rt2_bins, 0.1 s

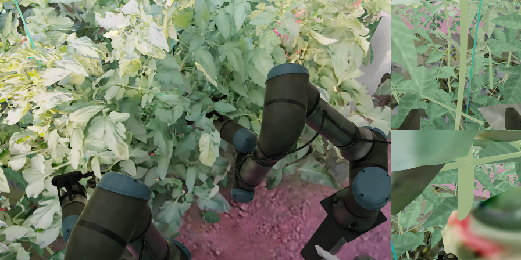R 605 -61 694, 92 24 -30, 26 -97 2, 10. L 512 402 755, 85 -18 -50, -21 -98 0, 87. Camera -238 353 2193, 43 -23 -88, -47 -88 0

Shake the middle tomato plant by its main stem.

0 124 128 128 128 128 128 254 124 129 134 129 134 128 1
